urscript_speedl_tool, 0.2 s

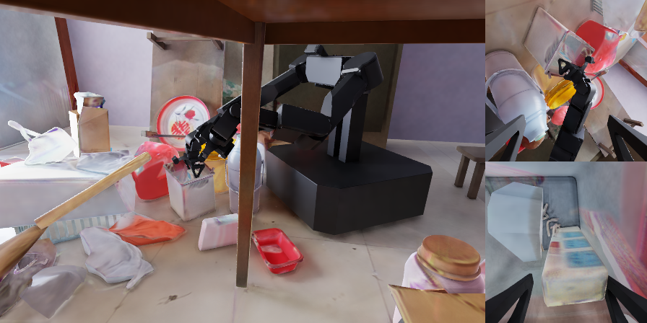R -240 556 1366, -6 99 13, -52 -15 84, 75. L -117 325 1045, -36 61 71, -80 -59 10, 85. Camera 731, 0 34 94, 100 0 0

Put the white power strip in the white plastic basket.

speedl(in_tool([0.002, 0.007, -0.002, 0.00, 0.00, 0.00]), a=5) # right
rq_move(61) # right
speedl(in_tool([0.000, 0.000, 0.000, 0.00, 0.00, 0.00]), a=5) # left
rq_move(35) # left
